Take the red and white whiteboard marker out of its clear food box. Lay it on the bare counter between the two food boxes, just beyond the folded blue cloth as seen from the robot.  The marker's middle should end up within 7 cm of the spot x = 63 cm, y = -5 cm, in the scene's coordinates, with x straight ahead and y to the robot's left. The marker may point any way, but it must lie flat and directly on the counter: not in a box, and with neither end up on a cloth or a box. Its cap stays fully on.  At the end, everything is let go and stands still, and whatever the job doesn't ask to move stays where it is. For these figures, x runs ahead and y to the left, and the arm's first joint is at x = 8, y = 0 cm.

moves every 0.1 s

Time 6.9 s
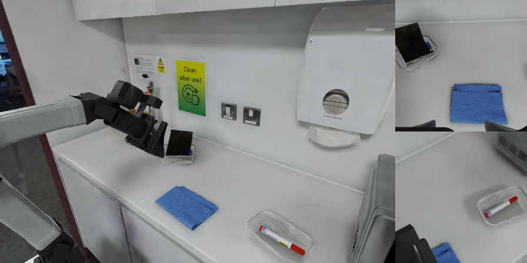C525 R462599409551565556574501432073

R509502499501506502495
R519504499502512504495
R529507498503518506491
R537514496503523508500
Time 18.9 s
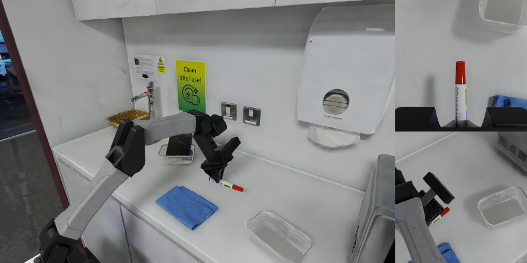C525 R514639424550584480443515419015

R476504528500499499490
R477510524
R481512522499500499490
R484514516
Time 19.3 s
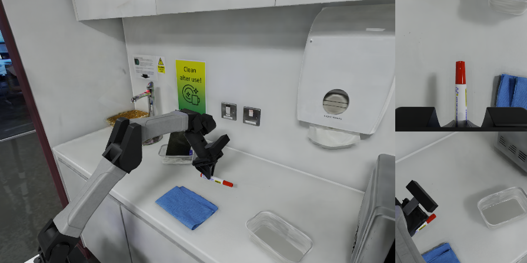C525 R507641432551584481445515418015

R485517515
R487519512498500501490
R489518511
R491515509
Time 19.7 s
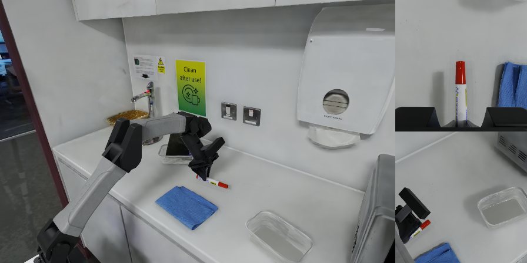C525 R503645435550584480445513418015

R493512508
R494511507
R494513506498500500490
R493514505
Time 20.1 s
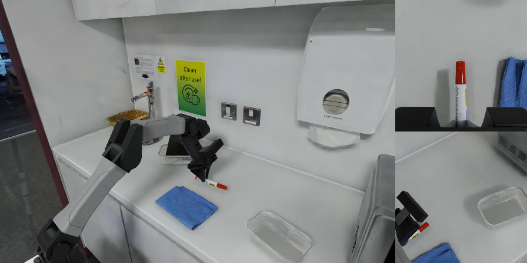C525 R502648436550584479445513418015

R494511505
R495509505
R496509504
R496509504
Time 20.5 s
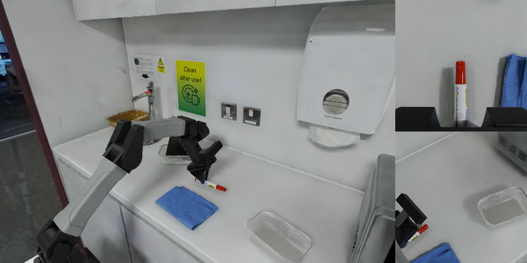C525 R502650437550584479444512418015

R495508503
R496505504
R496505504
R496503504
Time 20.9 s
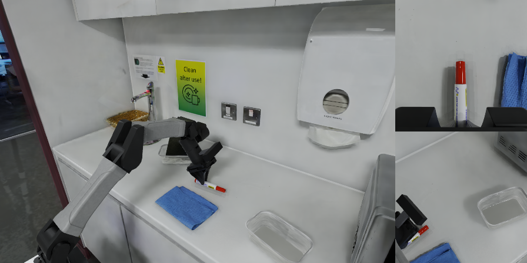C525 R502651437550584479444512418015

R496503504
R497503503
R498503502
R500503500
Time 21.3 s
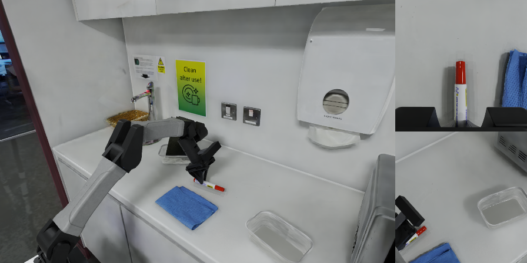C525 R501651438550584479445512417015

R500503499
hold
hold
hold
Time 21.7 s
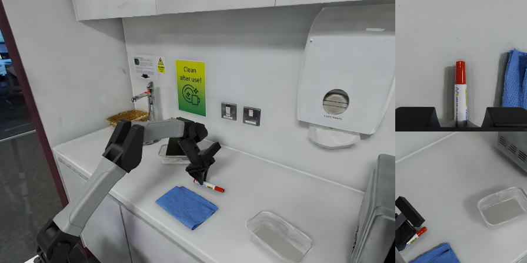C525 R501652438550584478445512417015

hold
R501499500500500501525
R501499500500500501525
R501498501500500500524
R502495502
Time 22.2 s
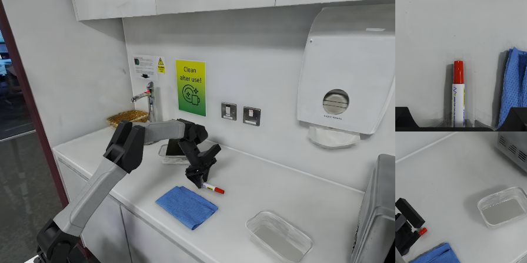C525 R500654437549584477445510417042

R503492503
R502493502
R502494502
R501497500
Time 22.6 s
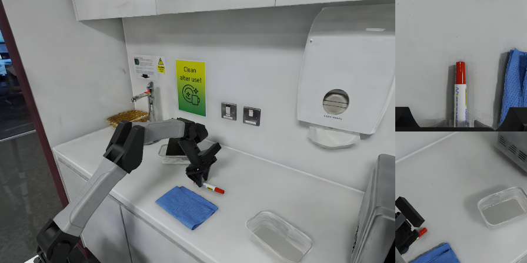C525 R501652438549584478445511417041

R501497500
R497491503501500499511
R494485505502500499511
R487471509504500497507
R480459514506500495500
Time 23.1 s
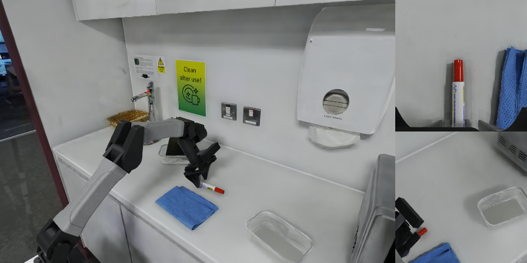C525 R498651438549584477444510417053

R475446516508500493500
R473437515509500492500
R477445508508501493500
R482460502506501495500
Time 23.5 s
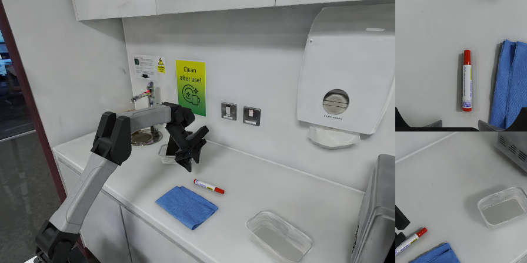C525 R492637444554583484447520418053

R489479497503501497500
R493491494
R495495495
R496492497
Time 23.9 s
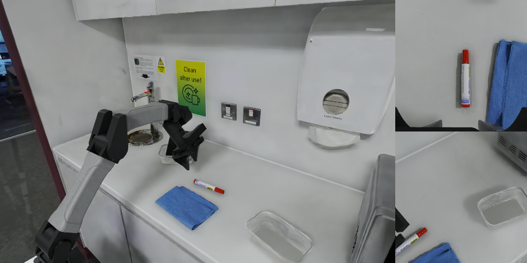C525 R490634444555582485446521418053

R496490498
R496490498
R497490499
R498492500
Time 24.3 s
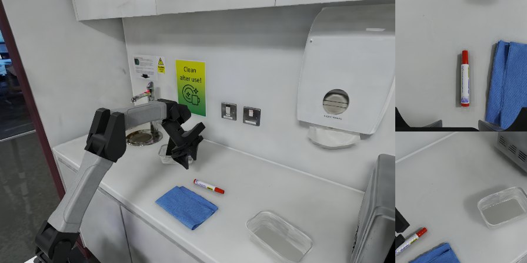C525 R489632443556582486446523419053

R499496500
hold
R500503499
R500502500
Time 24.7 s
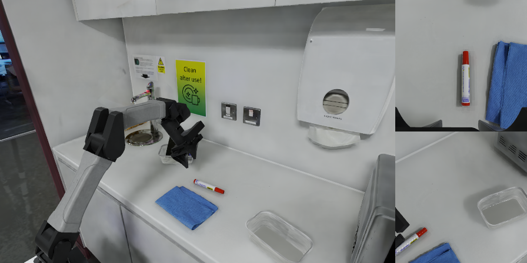C525 R489631443556581486447523419053

hold
hold
hold
hold
